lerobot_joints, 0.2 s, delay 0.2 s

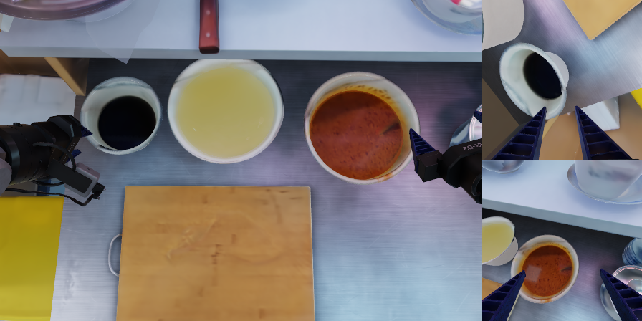R joints -18 -46 -27 -132 -60 90 -83, 440 -307 303, 78 24 -58, 29 -96 0, 103. L joints -85 88 -98 -102 -82 -31 6, 451 296 129, 35 -27 -90, -71 55 -44, 42. Camera 195 -4 973, 26 1 -97, 2 -100 0
{"right_j1.pos": -18.2, "right_j2.pos": -46.1, "right_j3.pos": -27.3, "right_j4.pos": -132.0, "right_j5.pos": -60.0, "right_j6.pos": 90.2, "right_j7.pos": -82.8, "right_grip.pos": 100, "left_j1.pos": -85.0, "left_j2.pos": 88.1, "left_j3.pos": -98.4, "left_j4.pos": -102.1, "left_j5.pos": -81.5, "left_j6.pos": -31.5, "left_j7.pos": 5.9, "left_grip.pos": 41}

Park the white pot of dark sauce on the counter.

{"right_j1.pos": -18.2, "right_j2.pos": -46.1, "right_j3.pos": -27.3, "right_j4.pos": -132.0, "right_j5.pos": -60.0, "right_j6.pos": 90.2, "right_j7.pos": -82.8, "right_grip.pos": 100, "left_j1.pos": -84.1, "left_j2.pos": 86.8, "left_j3.pos": -98.4, "left_j4.pos": -100.9, "left_j5.pos": -82.1, "left_j6.pos": -30.9, "left_j7.pos": 5.5, "left_grip.pos": 40}
